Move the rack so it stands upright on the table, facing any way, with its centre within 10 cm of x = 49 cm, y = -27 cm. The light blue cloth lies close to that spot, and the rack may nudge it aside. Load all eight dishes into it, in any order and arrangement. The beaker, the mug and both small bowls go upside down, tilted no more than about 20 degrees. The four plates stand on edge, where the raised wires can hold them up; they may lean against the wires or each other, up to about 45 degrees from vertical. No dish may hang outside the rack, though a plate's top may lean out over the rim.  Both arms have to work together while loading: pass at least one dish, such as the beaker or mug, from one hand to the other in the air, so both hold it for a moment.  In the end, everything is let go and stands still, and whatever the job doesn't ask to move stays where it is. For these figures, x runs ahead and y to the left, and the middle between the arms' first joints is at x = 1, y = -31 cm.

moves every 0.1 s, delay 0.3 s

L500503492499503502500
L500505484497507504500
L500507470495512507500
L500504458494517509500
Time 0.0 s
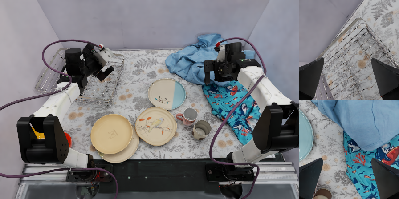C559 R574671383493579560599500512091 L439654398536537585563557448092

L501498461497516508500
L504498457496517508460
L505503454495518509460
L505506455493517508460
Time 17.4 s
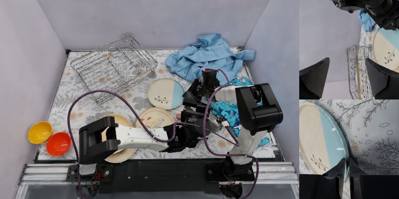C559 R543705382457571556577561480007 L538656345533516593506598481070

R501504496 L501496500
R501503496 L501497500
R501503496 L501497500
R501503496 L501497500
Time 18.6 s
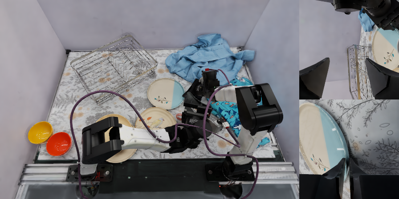C559 R543705382457571556577561480007 L539657345532516593505598482070

R501503496
R501503496
R501503496
R503491500499500501494
R506479503499500502494
R510468506500500504494
R512457509501500505494
R514446513504500506494
R515436519508500507494
R515422524511498507494
R509425527514497507495
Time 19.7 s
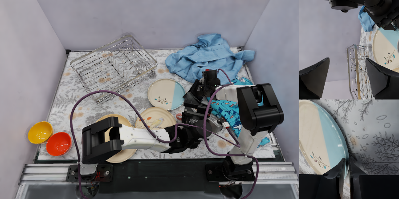C559 R544705379456575550576560476006 L539657345532516593505598482070

R503429529517497507495
R502422529519495507495
R499424530520495508495
R498425531521495508495
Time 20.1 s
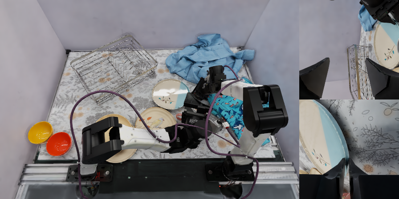C559 R549701378457579544576557470006 L539657345532516593505598482070

R496429532522496509495
R493431532523496510495
R492431534523497510495
R492431535524497510495
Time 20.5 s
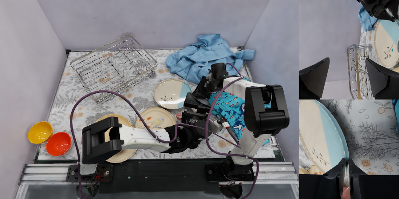C559 R551699377458581541578555469006 L539657345532516593505598482070

R492433534523497510495
R498420525520491509495
R503415513514485507495
R502415501508478506495
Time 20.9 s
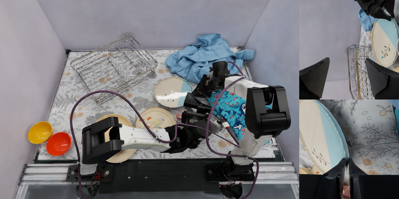C559 R552692380457578546576558472006 L539657345532516593505598482070

R499423489503474504495
R493457480497478503495
R488489476492483503495
R488519478487489503495
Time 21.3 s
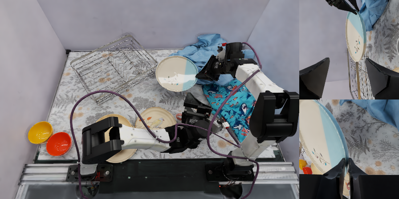C559 R556662389448566555576565494006 L539657345532516593505598482070

R492529483486494502495
R492524490490496503495
R492519494492497503495
R493516495493497503495
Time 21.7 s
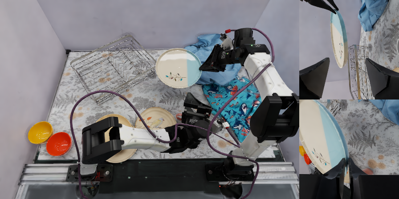C559 R554655385442566548576565503006 L539657345532516593505598482070

R494513495494498503495
R496509496496499502495
R497503496
R498499498
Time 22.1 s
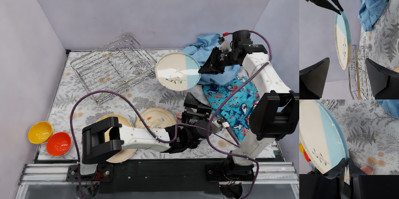C559 R554658385440567544575566501006 L539657345532516593505598482070

R499498499
R499498499
R499498500
R500498500
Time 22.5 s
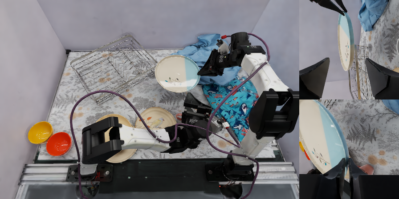C559 R553660384440568542575567500006 L539657345532516593505598482070

R500497501
R500497501
R500497501
R500497500
R500497500
R500497500 L499501506501499500500
R500497500 L499503512503499500500
R500497501 L499506518504499500500
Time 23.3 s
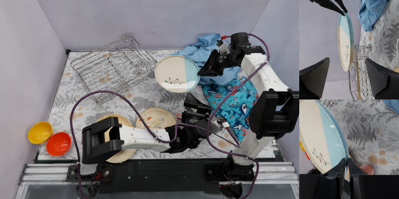C559 R553660384439568542574567500006 L539657345532516593505598482070

R500497500 L500509522505499500500
R500497500 L497516529505499501500
R500497500 L496522533505499503500
R500498501 L494524534504500504500
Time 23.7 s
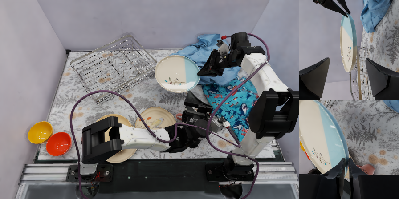C559 R553660384439568542574567499006 L539655346533513593506598484070

R500498501 L493521532503500504500
R500498501 L494519524502500503500
R500498501 L495517520
R500498501 L496519517
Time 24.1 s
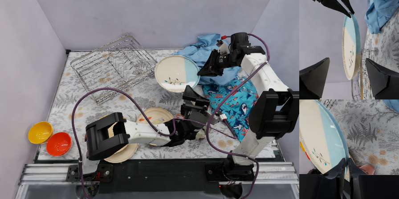C559 R553660383439568542574567499006 L538656356532509594506599489070

L496521516499501503500
L495521516499500503500
L495521513499500503500
L496521512499500503500
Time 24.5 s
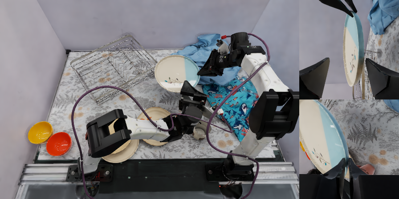C559 R553660383439567542574567500006 L537656361532507595507599490070

L496521512499500503500
L495521513499500503500
L495520514499500503500
L495520511499500503500
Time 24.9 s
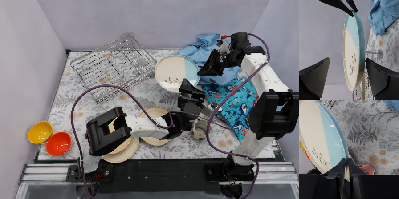C559 R553660383439567542574567500006 L536656363532507594507599490070

L496520508499500503500
L497520505499500503500
L497520505499499503500
L497520505499499503460
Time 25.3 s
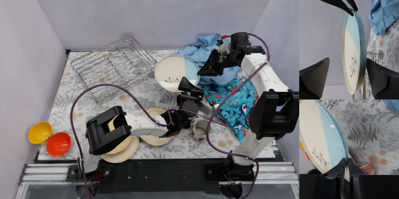C559 R553660383439567542574567500006 L536656365532507594507599490070

L497520505499499503460
L497518504499499503460
R501502499 L497506504500499501468
R501502499 L498498502501500499473
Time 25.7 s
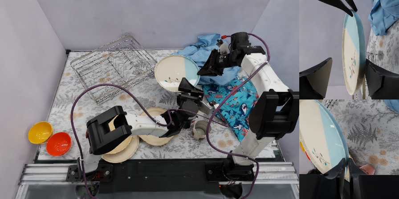C559 R553659384439567543574568500006 L536660366533509594505599489032

R501501500 L499498500500500499488
R502502499 L499498500500500499489
R502502499 L499498500500500499489
R502502499 L499498500500500499489
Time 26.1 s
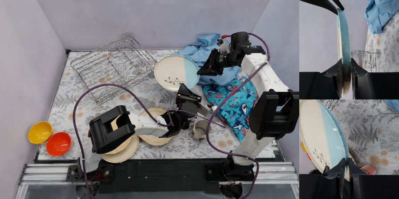C559 R553659384439567543574568499006 L535662366532509594503599489012

R502502499
R502502499 L499498500
R502502499
R501502499
L500498500
L500498500
L500498500
L500498500
L500498500
L500498500
L500498500
L500498500
L500498500
R501503499499500499516 L500496500
R501504499499500500516 L500494500
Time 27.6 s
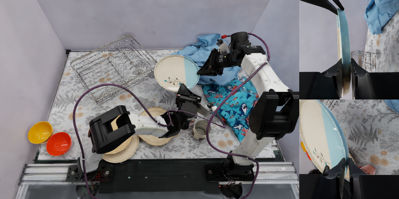C559 R553659384439567542574567500006 L535662366532509594503599489012

R501504499498500500514 L500494500
R502506500497502500500 L501489500
R509501500495503499500 L501485500504500497490
R515494499495504499500 L501484500504499497490
R521482498494504499500 L501483500504499497490
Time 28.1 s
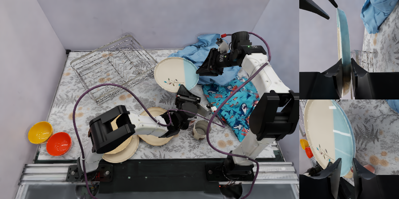C559 R552658383437565542573568505021 L535665366532513594502599486012

R527476496493505499500 L501482500505499497490
R523486494491505499500 L501483500505499497490
R511488494489504500500 L496481502502499495490
R500491494486504500500 L491480504499500494490
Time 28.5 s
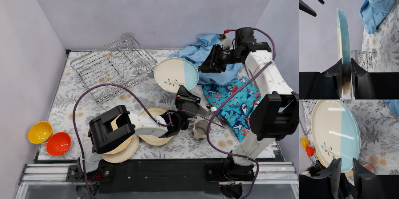C559 R556648384437563545574567510021 L535665366533513594502599485012

R496488496486504500500 L488482505497500494490
R497499499486504500500 L476476510492501490490
R499516498484505501500 L467474512487502487490
R501529499483505501500 L472481509487502489490
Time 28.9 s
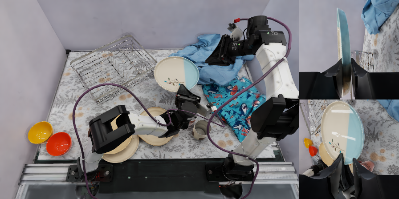C559 R558635383437561548574566512021 L534663367532512594505599486012

R502530502484506501500 L471483509485503488490
R502529503485505500500 L473489507483505488490
R502529504485505500500 L479498504483506491490
R502527503486505500500 L474496505482506490490
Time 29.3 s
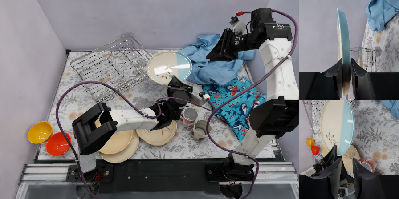C559 R557632382437562547574566512021 L524653373532514594518596479012

R502519502490505500500 L470493506481505488490
R502507500496503499500 L477495503483505489490
L474490504482505487490
R501497500 L474486505481506485490
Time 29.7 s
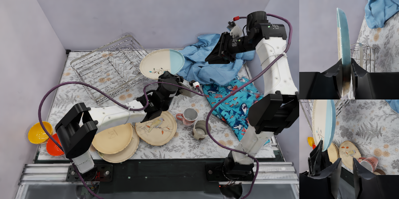C559 R558639383438566541573568502021 L515650376537525589525590464012

R500497500 L484487502484506487490
R500496500 L481478505484505484490
R500496500 L481472506484505482490
R500496500 L478468507482506479490
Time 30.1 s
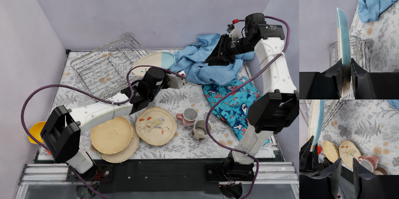C559 R558640383439568541574567499021 L506650379540535584532581451012

R500496500 L474466509481506477490
R500496500 L474468509480506477490
R500496500 L479472506479508477490
R500496500 L485477503478509477490
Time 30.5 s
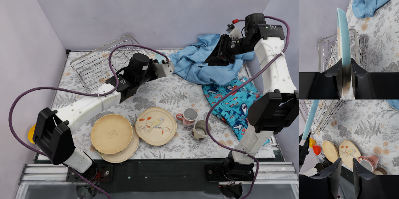C559 R558640383439568541574567499021 L494647384546545577542565437012

R500497500 L490483503477510477490
R500496500 L493492506475510478490
R500496500 L494500507473511479490
R500497500 L502505501478510483490
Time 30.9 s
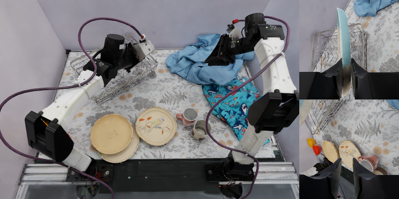C559 R558640383439568541574567499021 L481638389554547570553545428012

R500497500 L503504498479509483490
R500497500 L505501495481509484490
L506495498482509483490
L508494498486508485490
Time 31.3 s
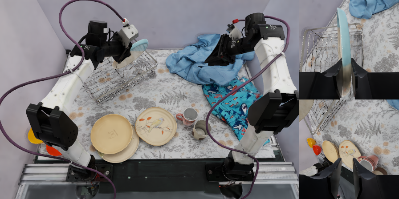C559 R558640382439568541574567499021 L474639395561551561557525422012

L505497497487507487490
L507499494487507487490
L508499494486508487490
L507499496486507487490
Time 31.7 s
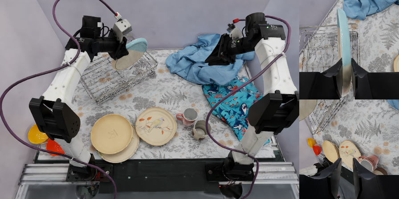C559 R558639382439568541574567500021 L473637397567550555557513419012

L506498496486507487490
L506498495486507487490
L508499491487507488490
L510499489489507489490
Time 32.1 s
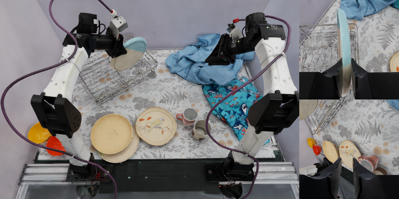C559 R558639382439567542574567500021 L470637399571550550556504417012

L513500487490506490490
L514499487491506491490
L514499488492506491490
L513499488492506491490
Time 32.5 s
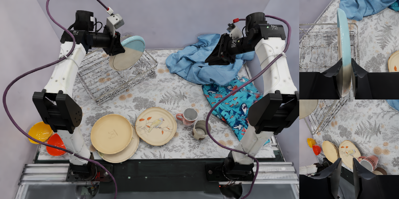C559 R558639382439567542574567500021 L469637400572550548556500417012

L513499489493506492490
L511499491494505493490
L508498494497504495490
L506497495498503497490
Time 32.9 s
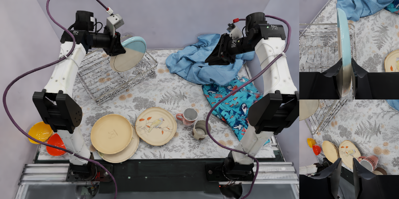C559 R558639382439567542574567500021 L470638399575549545554494416012

L503497497
L502498499
hold
L500502500
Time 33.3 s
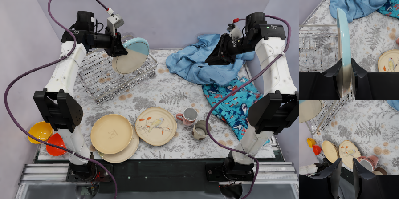C559 R558639382439567542574567500021 L472637397578547542552489415012

L499503500
L499502501
L499502501
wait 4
L502509505
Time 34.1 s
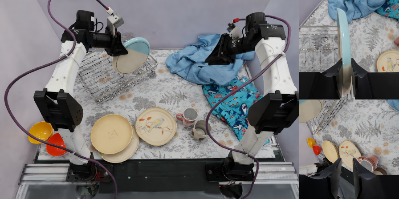C559 R558639382439567542574567500021 L472637397579547541551488415012

L505517509
L501528514499500500490
L497538517497500499490
L495542515497500499490
L496541512497501498490
L496534508500501498490
L497525506503501498490
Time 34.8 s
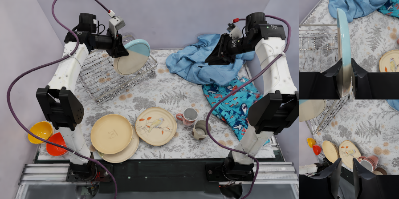C559 R558639382439567542574567500021 L473645401578548539551486415012

L499516504504501498490
L500512502505502499490
L500507501505502499490
L500507500505502500490
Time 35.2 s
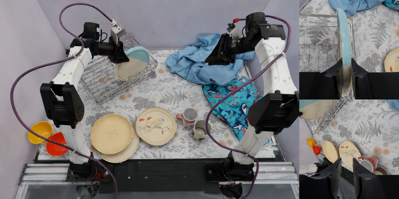C559 R558639382439567542574567500021 L471655402578549539552483416012

L500506499505501500490
L500505499505501500490
L500504499506501500490
L500502499507501501490
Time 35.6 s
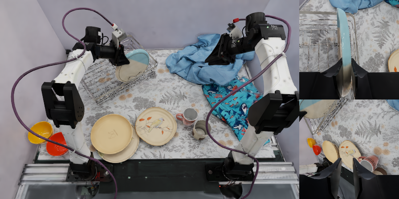C559 R558639382439567542574567500021 L471659403578549539552484416012

L500501499506501501490
L499500499505501501490
L498500499505500501490
L498500499504500501490
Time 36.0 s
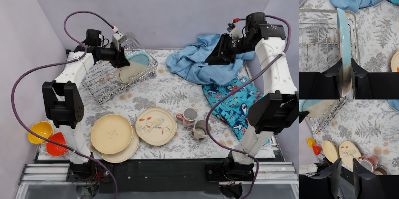C559 R558639382439567542574567500021 L471662403579548539551486415012

L499500499504500502490
L498500498504500502490
L498500499503500502490
L497500499503499502490
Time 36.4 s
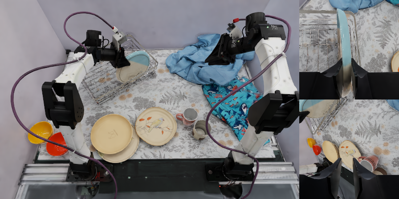C559 R558639382439567542574567500021 L472662403579547539551486415012

L497499500
L498500500
L498499500
hold
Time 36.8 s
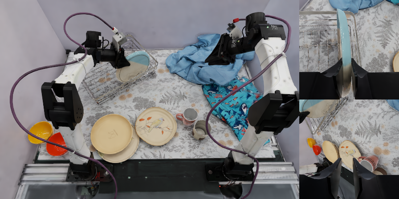C559 R558639382439567542574567500021 L472662402579546540550489414012

L498499499
L498499499
hold
hold
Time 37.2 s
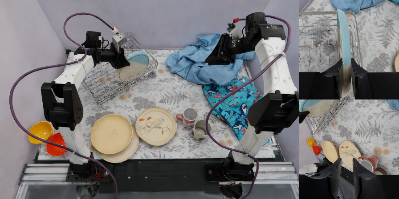C559 R558639382439567542574567500021 L471662403579546541550491414012

hold
hold
hold
hold
